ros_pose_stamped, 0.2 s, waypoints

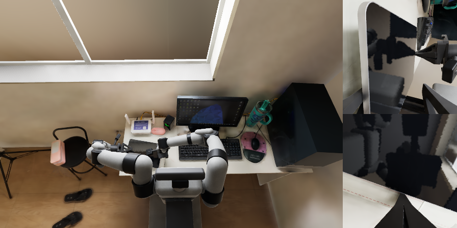R 258 92 27, -7 5 -100, 98 16 -7, 0. L 293 323 51, 5 -93 -37, -7 -37 93, 61. Camera -145 36 1300, 51 -1 -86, -1 -100 0
right_pose: {position: {x: 0.2582, y: 0.0923, z: 0.0274}, orientation: {x: -0.647, y: -0.761, z: 0.005, w: 0.044}}
right_gripper: {position: 0.0000}
left_pose: {position: {x: 0.2933, y: 0.3228, z: 0.0515}, orientation: {x: 0.826, y: -0.013, z: 0.042, w: 0.562}}
left_gripper: {position: 0.0608}

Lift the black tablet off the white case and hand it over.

right_pose: {position: {x: 0.2586, y: 0.0921, z: 0.0273}, orientation: {x: -0.647, y: -0.761, z: 0.005, w: 0.044}}
left_pose: {position: {x: 0.2932, y: 0.3228, z: 0.0539}, orientation: {x: 0.821, y: -0.010, z: 0.040, w: 0.569}}
left_gripper: {position: 0.0463}
